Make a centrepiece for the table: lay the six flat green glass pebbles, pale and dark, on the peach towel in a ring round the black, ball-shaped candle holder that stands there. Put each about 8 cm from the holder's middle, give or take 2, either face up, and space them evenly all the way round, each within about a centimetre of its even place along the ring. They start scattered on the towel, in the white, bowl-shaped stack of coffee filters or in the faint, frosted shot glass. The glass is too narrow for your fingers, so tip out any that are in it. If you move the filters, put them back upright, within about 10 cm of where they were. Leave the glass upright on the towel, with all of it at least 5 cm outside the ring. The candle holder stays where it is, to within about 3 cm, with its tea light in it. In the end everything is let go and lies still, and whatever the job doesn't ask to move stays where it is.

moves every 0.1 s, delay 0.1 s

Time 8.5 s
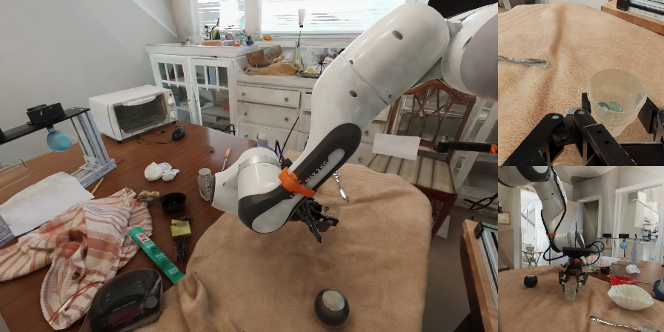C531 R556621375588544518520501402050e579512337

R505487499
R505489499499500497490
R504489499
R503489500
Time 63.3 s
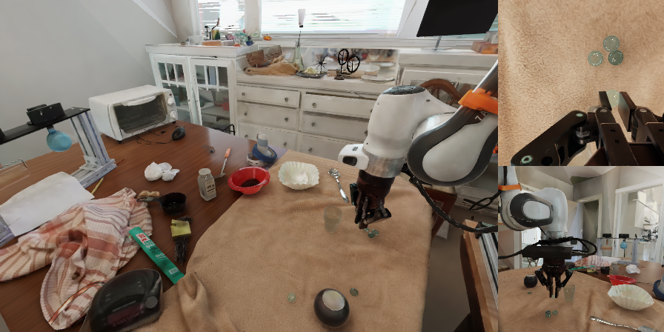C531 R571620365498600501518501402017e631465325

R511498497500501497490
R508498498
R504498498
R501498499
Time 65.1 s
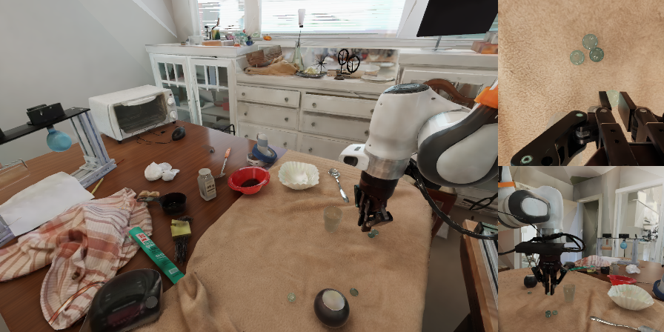C531 R569619359500600501502501400017e633465323

R458504474499523499490
R457505473499524499490
R457506473498524499490
R457507473498524499490
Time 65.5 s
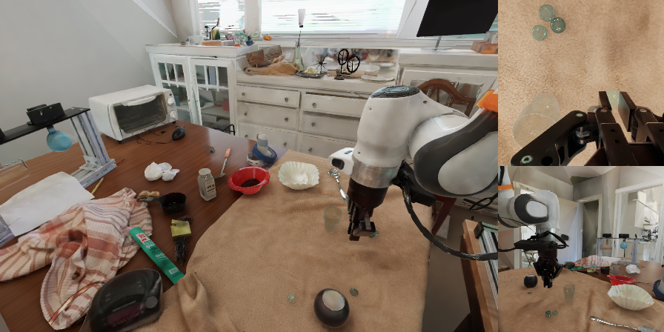C531 R558618351500600502479502402017e629466322

R457508473498524499490
R457508472498525499490
R457511471498525499490
R458513471498524499490
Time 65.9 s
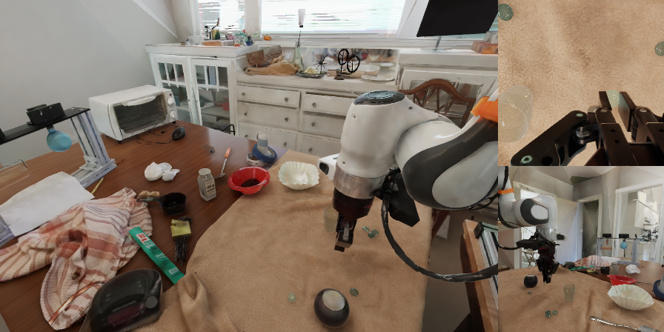C531 R547618344500600502456502410017e623467321

R468513478498517499490
R472518481497515499490
R476521484497513499490
R477522485497512499490
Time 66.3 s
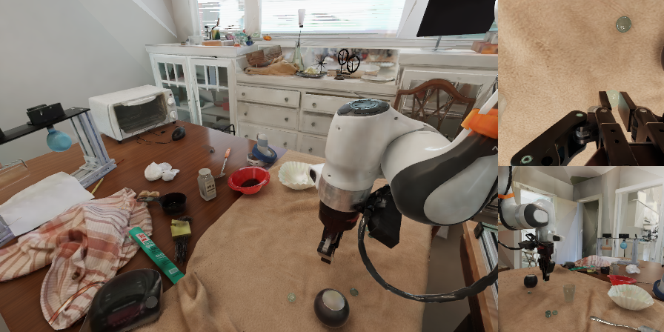C531 R540620339500600502442502418017e617470320

R480520487498509500490
R483520490498506500490
R487520492498504500490
R488520494498503501490
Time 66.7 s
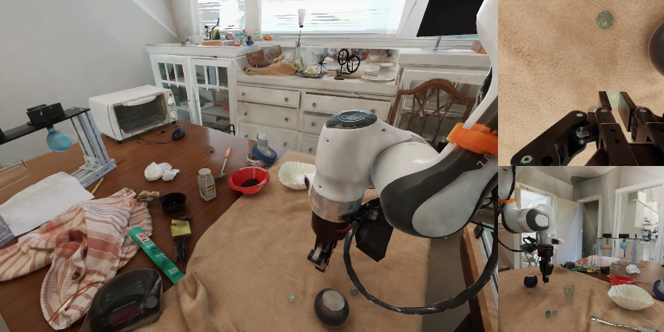C531 R538624336502600502437503422017e612472320

R488520495498503501490
R488520495498502502490
R489520495498502502490
R489517495498502502490
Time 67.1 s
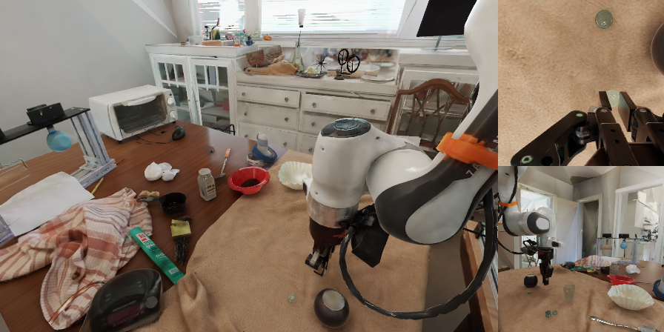C531 R538627336503600502437503423017e610473320

R490515495498502502490
R489514495498501502490
R489512495498501502490
R490511495498501502490
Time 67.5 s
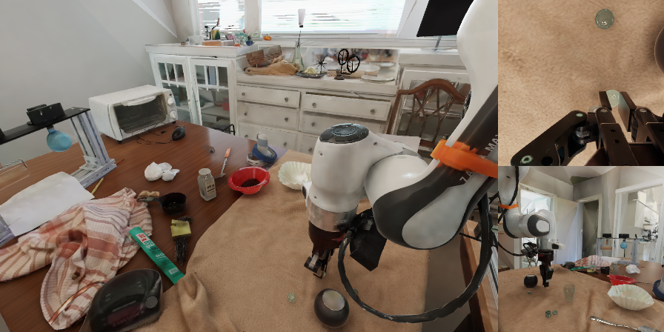C531 R537629336503600501436503423017e608474321

R490510495498501503490
R490509495498501503490
R491509495498501502490
R491509495498501502490
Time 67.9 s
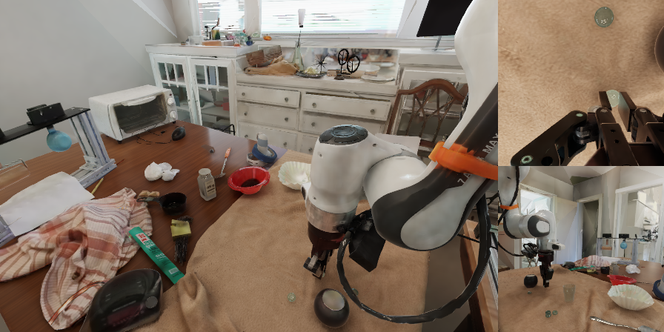C531 R537629336502600501436502423017e607475321

R492508495499501502514
R494506497499500501510
R497503499499499501510
hold
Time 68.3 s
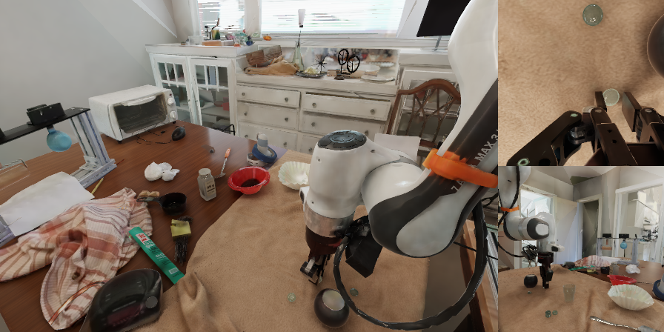C531 R535631335501600500435501424027e605476321

R500499502
R501498502
R501498502
R501498501
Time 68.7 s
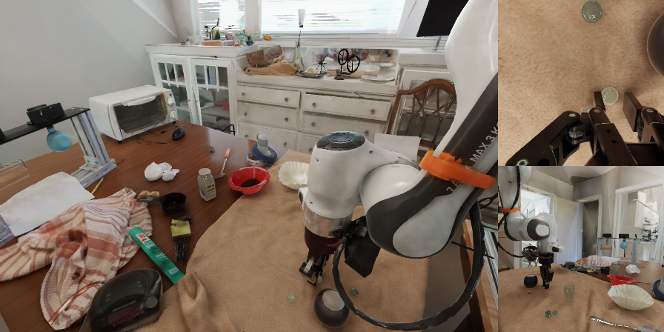C531 R535632335500600500436500423027e605476321

R501498500
R501498499
R501498499
R501498500
R501498500
R501498500
R501498500
R502499500
R502499500
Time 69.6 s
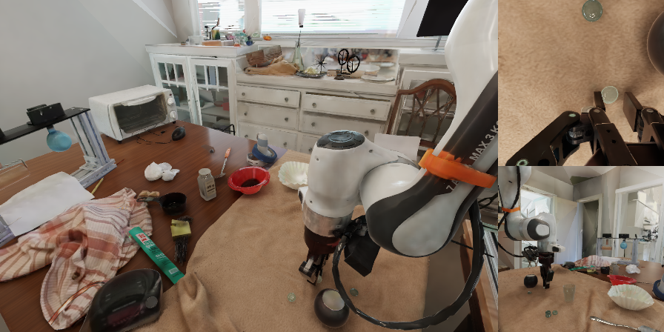C531 R534631335500600500436500423027e605476321

R502500500
R502500500
R503500500
R503500500
R502500500
R502500500
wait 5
R502490501
R503481503
R511472509500502499500
R519467514
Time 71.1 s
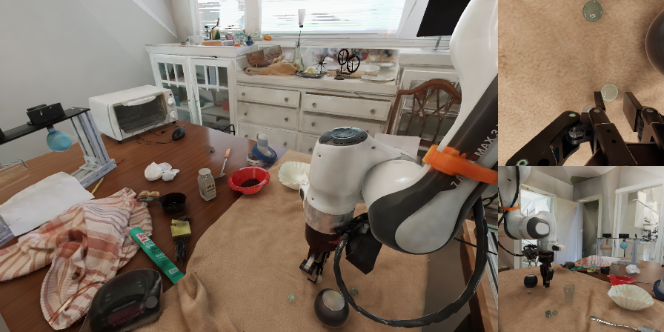C531 R535628336499600500435499424027e609474321

R529470521500503499500
R535476525500503499500
R540485528500503499500
R541491528500503498500
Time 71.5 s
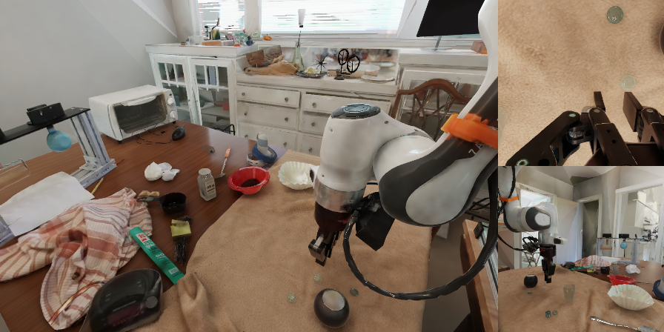C531 R543621343499600500432500426027e617470322

R540495528500503499500
R538496527500503499500
R537497528500503500500
R535497529500503500500
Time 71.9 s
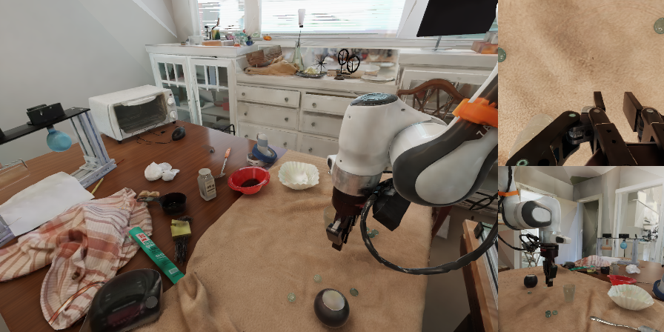C531 R555620351501600499429501429027e624467323

R534497529501503501500
R533498530501503501500
R533499530501503502505
R533500531501503502505
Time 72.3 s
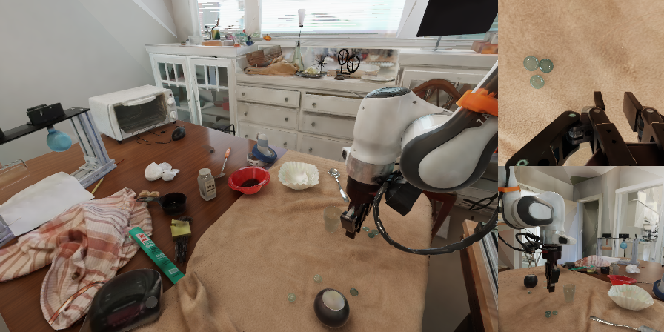C531 R566620359502600499426501432028e629466324

R532503531501503502500
R529505529502503502500
R521506522
R514510517
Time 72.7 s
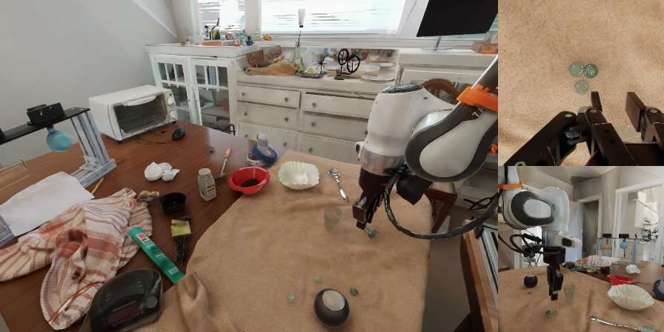C531 R576621367501600499423500436032e632466326

R508513513
R505516512501500501500
R503515511
R501516510
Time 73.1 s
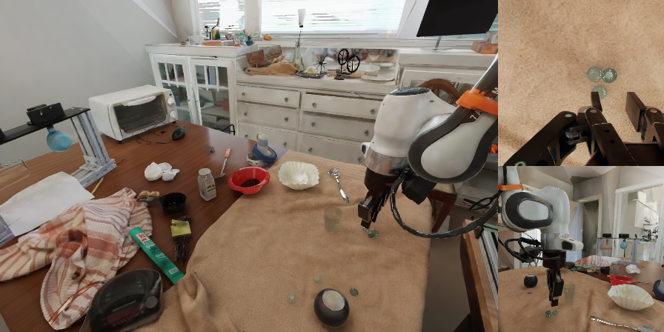C531 R579624368501600499423500436032e631466327

R498516509
R497516508
R496513507
R495513507
